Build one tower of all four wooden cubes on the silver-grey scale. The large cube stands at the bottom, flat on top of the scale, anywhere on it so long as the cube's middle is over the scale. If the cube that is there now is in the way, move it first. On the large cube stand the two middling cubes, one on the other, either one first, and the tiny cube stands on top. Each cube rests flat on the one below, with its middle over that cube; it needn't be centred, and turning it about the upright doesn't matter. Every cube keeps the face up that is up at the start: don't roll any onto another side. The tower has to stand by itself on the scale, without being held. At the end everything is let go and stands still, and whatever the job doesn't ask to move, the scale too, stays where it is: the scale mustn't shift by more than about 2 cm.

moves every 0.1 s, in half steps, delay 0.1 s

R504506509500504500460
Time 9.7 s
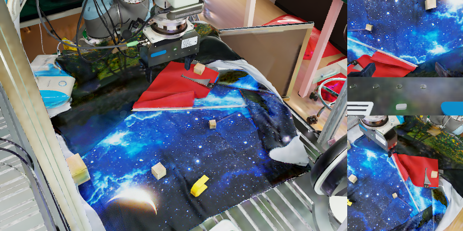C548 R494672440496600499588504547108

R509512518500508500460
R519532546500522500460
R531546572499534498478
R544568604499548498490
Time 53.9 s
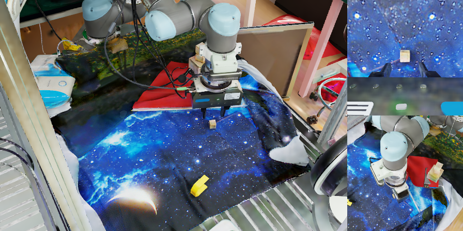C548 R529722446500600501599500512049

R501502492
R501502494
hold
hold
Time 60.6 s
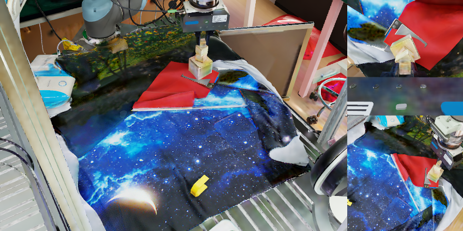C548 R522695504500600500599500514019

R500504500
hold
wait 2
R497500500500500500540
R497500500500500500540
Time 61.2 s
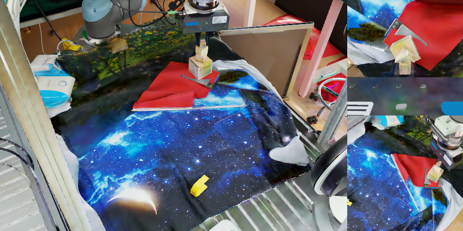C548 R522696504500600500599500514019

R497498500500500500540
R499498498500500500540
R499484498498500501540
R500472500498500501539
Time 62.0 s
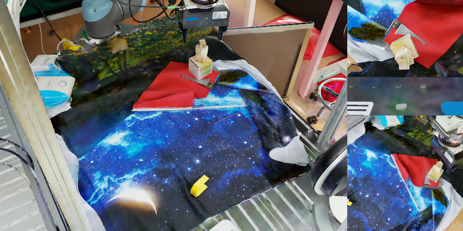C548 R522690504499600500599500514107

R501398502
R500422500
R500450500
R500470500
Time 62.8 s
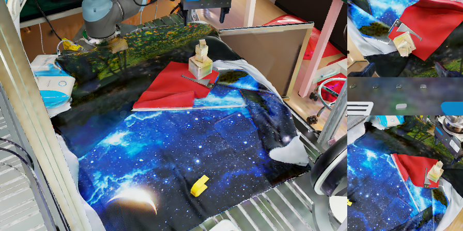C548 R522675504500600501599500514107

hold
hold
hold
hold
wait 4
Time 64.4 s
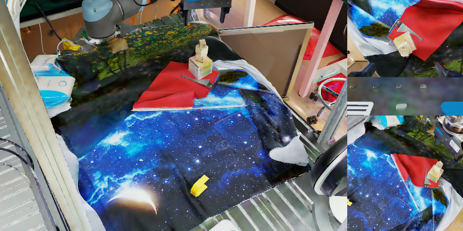C548 R522675504500600501599500514107

hold
hold
hold
hold
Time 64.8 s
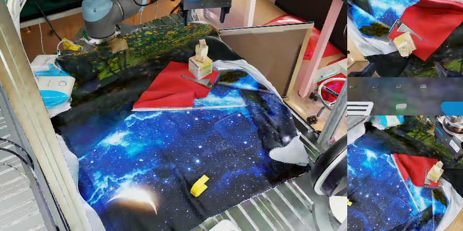C548 R522675504500600501599500514107

done
